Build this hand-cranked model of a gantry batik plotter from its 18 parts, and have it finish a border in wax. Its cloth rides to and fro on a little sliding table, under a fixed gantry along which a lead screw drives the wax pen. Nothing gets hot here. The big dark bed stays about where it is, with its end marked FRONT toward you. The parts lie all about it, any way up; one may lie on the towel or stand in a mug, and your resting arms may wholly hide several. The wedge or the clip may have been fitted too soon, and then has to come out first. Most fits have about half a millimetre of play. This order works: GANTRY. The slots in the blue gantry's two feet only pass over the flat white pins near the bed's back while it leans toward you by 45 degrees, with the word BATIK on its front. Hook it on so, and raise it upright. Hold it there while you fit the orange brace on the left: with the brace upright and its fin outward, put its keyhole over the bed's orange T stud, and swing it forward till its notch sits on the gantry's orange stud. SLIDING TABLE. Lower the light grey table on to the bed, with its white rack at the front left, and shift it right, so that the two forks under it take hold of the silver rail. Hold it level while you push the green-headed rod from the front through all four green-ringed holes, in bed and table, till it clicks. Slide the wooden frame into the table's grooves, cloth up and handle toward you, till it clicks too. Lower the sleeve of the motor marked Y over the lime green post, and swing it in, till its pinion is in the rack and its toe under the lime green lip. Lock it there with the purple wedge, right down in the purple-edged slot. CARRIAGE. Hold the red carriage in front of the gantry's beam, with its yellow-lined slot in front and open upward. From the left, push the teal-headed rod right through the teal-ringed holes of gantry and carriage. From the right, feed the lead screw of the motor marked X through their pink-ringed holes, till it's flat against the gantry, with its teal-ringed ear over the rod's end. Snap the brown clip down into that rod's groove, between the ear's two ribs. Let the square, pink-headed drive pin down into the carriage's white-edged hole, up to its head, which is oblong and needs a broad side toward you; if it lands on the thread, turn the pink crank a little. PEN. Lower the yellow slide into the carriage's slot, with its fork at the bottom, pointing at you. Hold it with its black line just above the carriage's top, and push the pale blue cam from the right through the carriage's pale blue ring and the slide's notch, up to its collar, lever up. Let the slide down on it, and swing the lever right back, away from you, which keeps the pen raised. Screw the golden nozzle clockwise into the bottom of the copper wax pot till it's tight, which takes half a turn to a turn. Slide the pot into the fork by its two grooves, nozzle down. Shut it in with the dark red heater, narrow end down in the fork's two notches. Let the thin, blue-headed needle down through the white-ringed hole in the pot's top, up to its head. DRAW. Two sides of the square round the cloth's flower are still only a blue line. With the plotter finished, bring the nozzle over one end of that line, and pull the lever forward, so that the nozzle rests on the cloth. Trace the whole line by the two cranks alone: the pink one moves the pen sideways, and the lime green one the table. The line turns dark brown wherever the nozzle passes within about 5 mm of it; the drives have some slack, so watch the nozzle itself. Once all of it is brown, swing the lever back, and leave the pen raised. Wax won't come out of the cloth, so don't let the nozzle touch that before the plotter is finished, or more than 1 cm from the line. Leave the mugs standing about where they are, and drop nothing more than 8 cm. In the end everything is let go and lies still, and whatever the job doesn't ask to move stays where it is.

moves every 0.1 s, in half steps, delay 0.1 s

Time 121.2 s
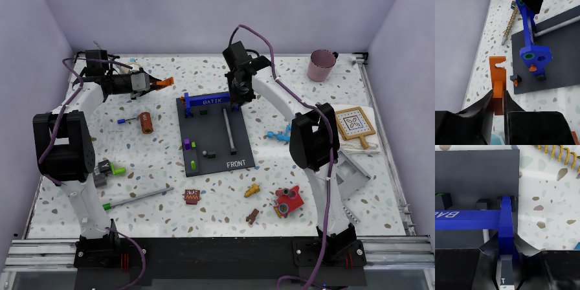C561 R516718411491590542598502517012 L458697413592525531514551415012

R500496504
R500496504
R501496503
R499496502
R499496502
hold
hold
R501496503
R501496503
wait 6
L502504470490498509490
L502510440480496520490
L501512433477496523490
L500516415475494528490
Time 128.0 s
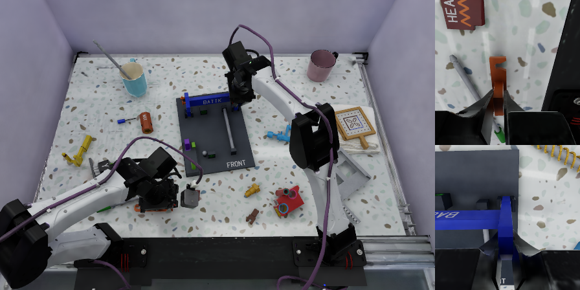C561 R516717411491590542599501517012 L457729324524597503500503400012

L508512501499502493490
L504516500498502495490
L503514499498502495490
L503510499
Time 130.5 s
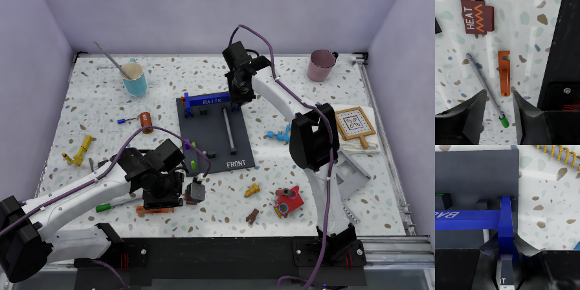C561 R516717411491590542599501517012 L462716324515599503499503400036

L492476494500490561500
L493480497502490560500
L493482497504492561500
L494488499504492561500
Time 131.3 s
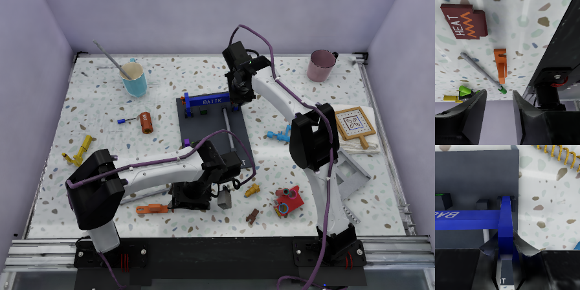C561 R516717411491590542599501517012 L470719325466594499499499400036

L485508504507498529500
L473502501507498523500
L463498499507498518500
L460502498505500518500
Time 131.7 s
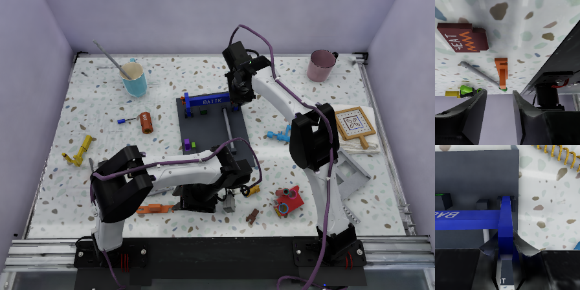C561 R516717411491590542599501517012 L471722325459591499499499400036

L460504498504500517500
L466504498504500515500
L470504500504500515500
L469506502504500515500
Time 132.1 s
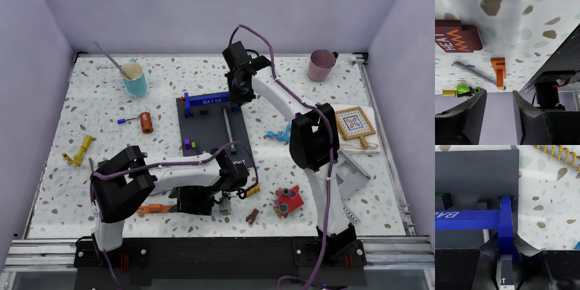C561 R516717411491590542599501517012 L468724324456590498499498400036

L469504502504500515500
L472500503505500513500
L475496502505500513500
L479494504505502513500
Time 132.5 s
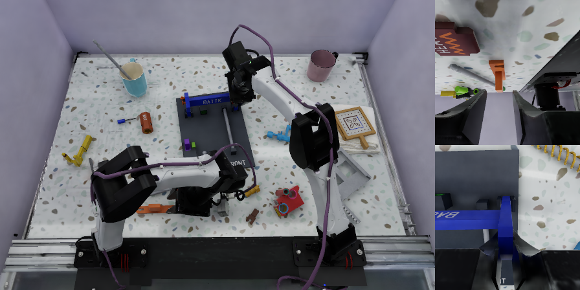C561 R516717411491590542599501517012 L467725323455589498500498400036

L477492503505502513500
L477492503505502513500
L477492503505500513500
L480492502504500511500
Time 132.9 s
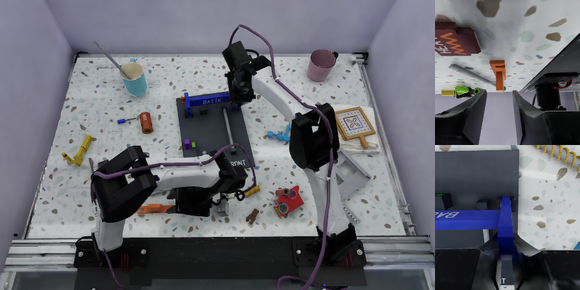C561 R516717411491590542599501517012 L466725324454589500499499400036

L483492499502500510500
L486492496501500507500
L491494496
L494496498
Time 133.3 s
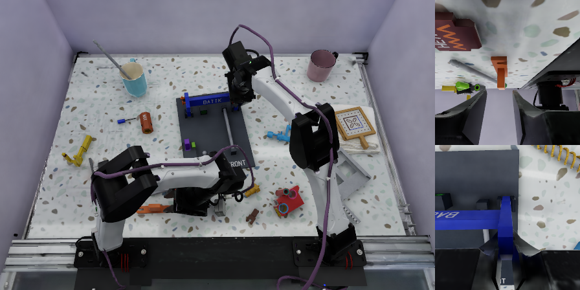C561 R516717411491590542599501517012 L464725324451587501499500400036

hold
hold
hold
hold
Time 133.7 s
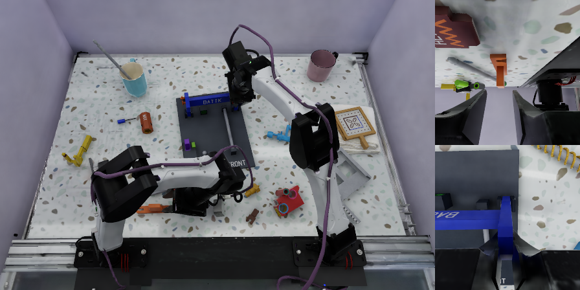C561 R516717411491590542599501517012 L464724324450587501499500400036

L492512503502500494500
L484522506504498491500
L486524507505498489500
L494518513506498485500
L501514513506500485500
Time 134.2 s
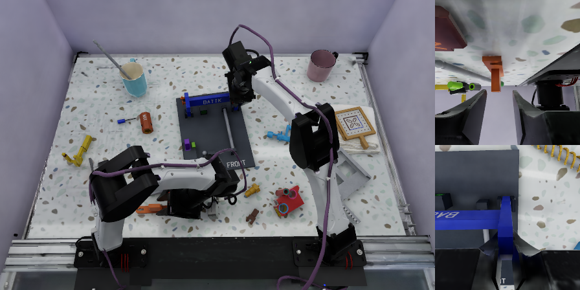C561 R516717411491590542599501517012 L459727323448586499501499400036

L497512512506502487500
L496512509504502491500
L498510510502502490500
L500510511502504490500
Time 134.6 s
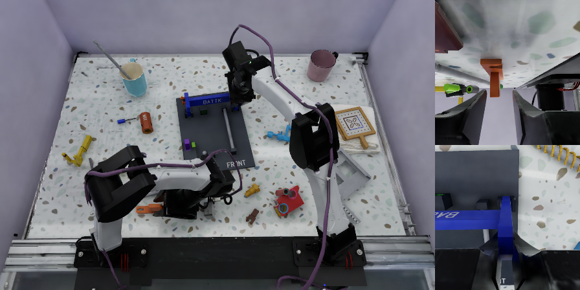C561 R516717411491590542599501517012 L456729322448586498503500400036

L503508512502504490500
L506508511501504492500
L509508510501504492500
L509508510501504492500
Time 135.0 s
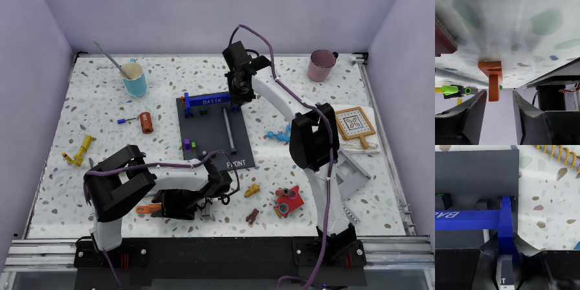C561 R516717411491590542599501517012 L455730322448585498503499400036

L509506510501504494500
L510506511502504494500
L510504511503504493500
L510504511503504493500
L511504509501504492500
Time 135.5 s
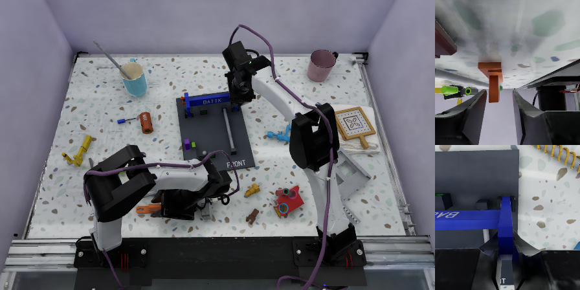C561 R516717411491590542599501517012 L455730323448586498502499400036

L509504508501504494500
L508502508
L505500504
L503498503
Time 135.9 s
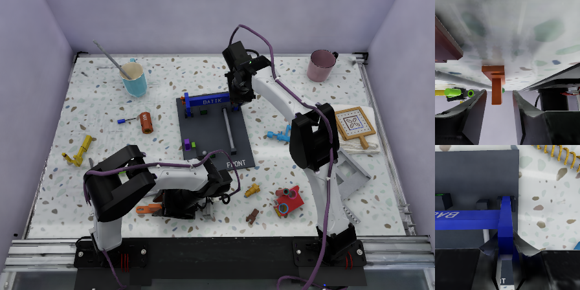C561 R516717411491590542599501517012 L456731323450587499501499400036

hold
hold
hold
hold
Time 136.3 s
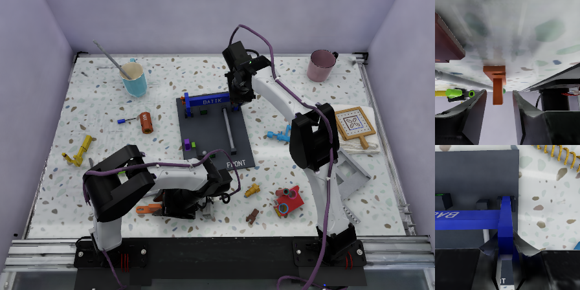C561 R516717411491590542599501517012 L456731324451587499500499400036

hold
L500500500500498500463
L500500500500498500463
L501500498500498500475
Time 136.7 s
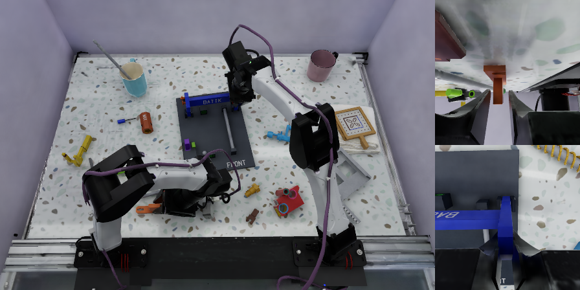C561 R516717411491590542599501517012 L456731324451587499501499400011

L503500499500500500489
L503500499500500500489
L503500499500500500489
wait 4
L500500500500500500516
L500500500500500500516
L500500500500498500515
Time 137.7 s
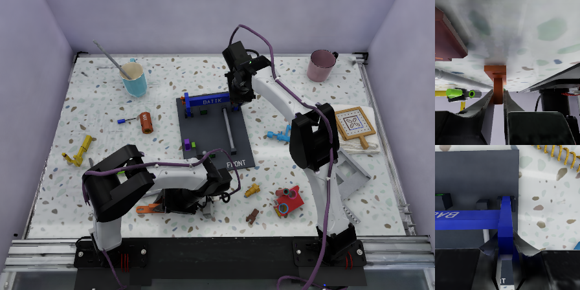C561 R516717411491590542599501517012 L456731324451587499501500400025

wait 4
L503502499500500500500
L504504500501502498500
L500506500501500492500
L496510498501498487500
L491510496500498485500
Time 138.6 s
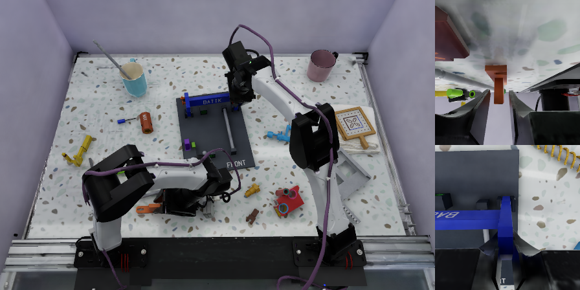C561 R516717411491590542599501517012 L457731324452588500501501400026

L483512493498498488500
L481512494498500490500
L485514494496502494500
L488514497496504498500
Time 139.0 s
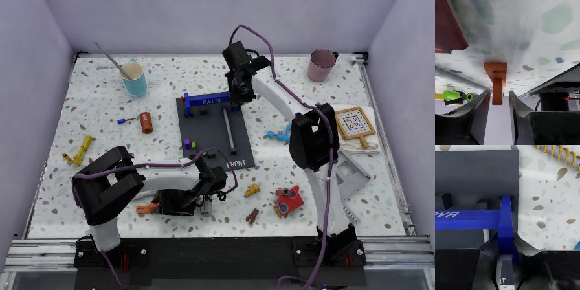C561 R516717411491590542599501517012 L454732324456590500503501400026

L490512502497504501500
L491512500
L489510500
L490510498
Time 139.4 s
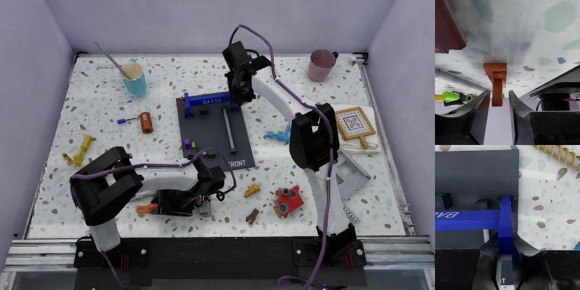C561 R516717411491590542599501517012 L454732324457590500503501400026

L490510498
L490510498
L490510498
L492508499
L496506500
L499504502
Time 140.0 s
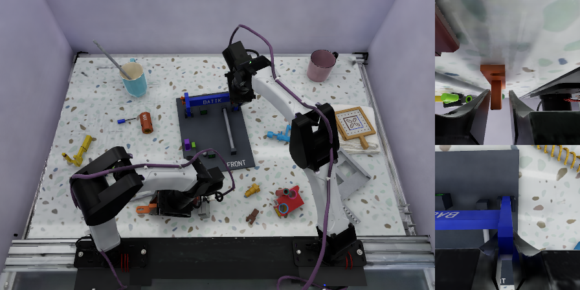C561 R516717411491590542599501517012 L453733324456590500501500400026

hold
hold
hold
hold
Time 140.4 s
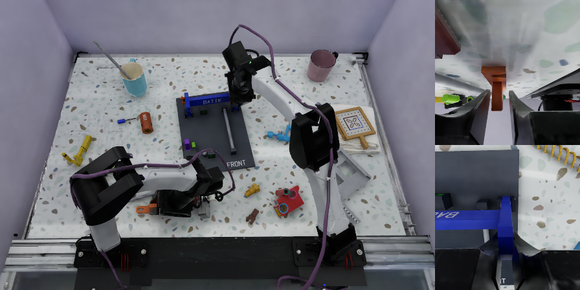C561 R516717411491590542599501517012 L453733324456590500501500400026

L498500499501500503474
L498500499502500501474
L498500499502500501482
L500500500500500500489
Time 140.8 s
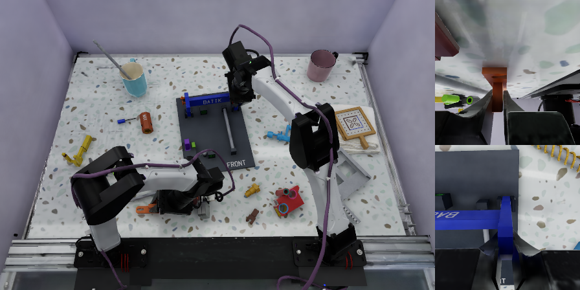C561 R516717411491590542599501517012 L453733324456590500501500400011

L500498500500500500489
L500498500500500500489
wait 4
L504464500496504498490
L508428501493508495490
L514400532496506479490
L520386563500502461490
L514394589504498451490
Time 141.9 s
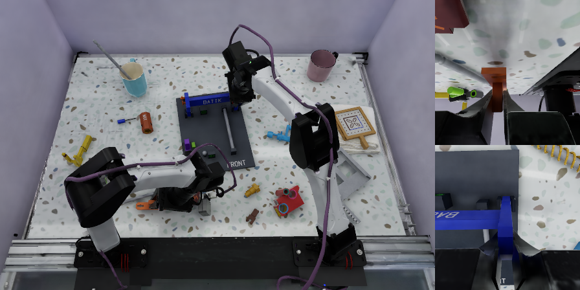C561 R516717411491590542599501517012 L455723328463593501500501400011

L508408597505500450490
L511432590503506453490
L517446586503508453490
L522458571503510458490
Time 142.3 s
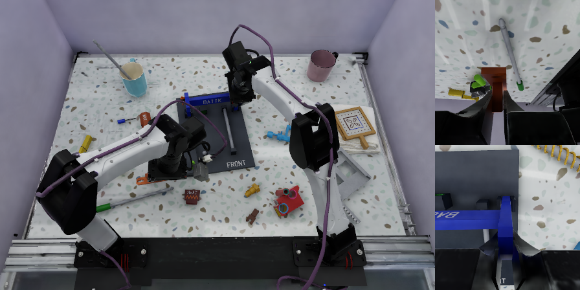C561 R516717411491590542599501517012 L454712343483599503507504400011

L529462574507510455490
L536464583510508452490
L538466582512506453490
L541468592513504449490
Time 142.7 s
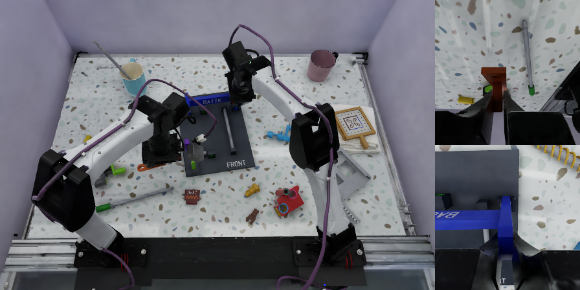C561 R516717411491590542599501517012 L454708353500600504508504400011

L544472595512506448490
L542476588512506453490
L545474598513504449490
L546470601515504445490
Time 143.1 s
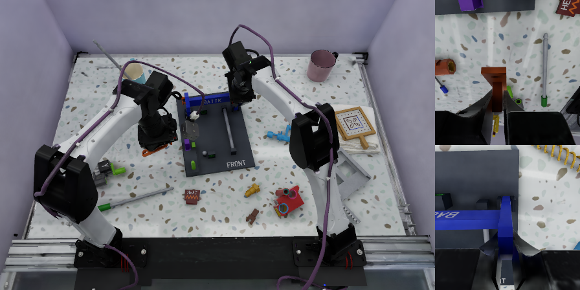C561 R516717411491590542599501517012 L455706364517598506511504401011

L544470593515504450490
L541470601518504449490
L546468601519504447490
L545468596518504449490
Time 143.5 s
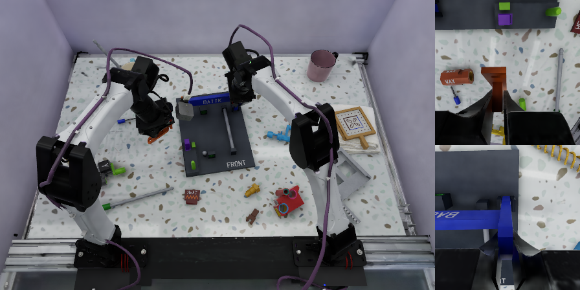C561 R516717411491590542599501517012 L457705375535593509515504401011

L541468605520502445490
L541466607520502443490
L540464598519504447490
L540464604520502445490
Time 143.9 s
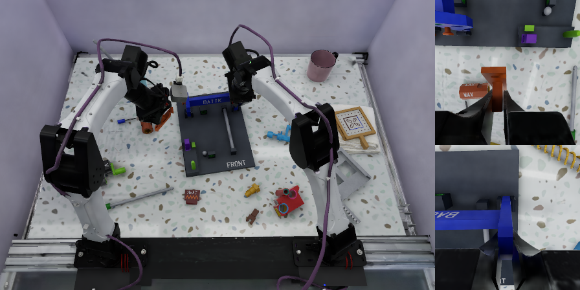C561 R516717411491590542599501517012 L458705388551585513520503402011

L541462605520502443490
L539462596521500448490
L537464601521500446490
L535462605521498446490
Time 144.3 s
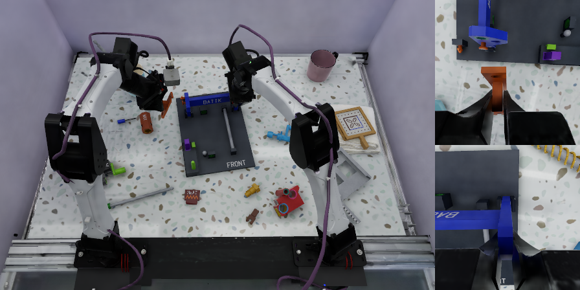C561 R516717411491590542599501517012 L459706399565574517523502403011

L534460602521500446490
L527474603521498448490
L524484600520500450490
L523484593520500454490
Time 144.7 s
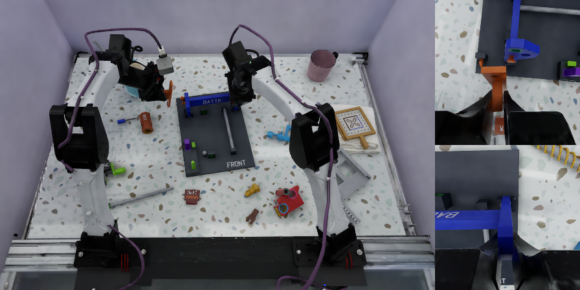C561 R516717411491590542599501517012 L461708412576561522527501404012

L522500575515502461490
L523508553513502466490
L522508540511504470490
L528506532512504477490
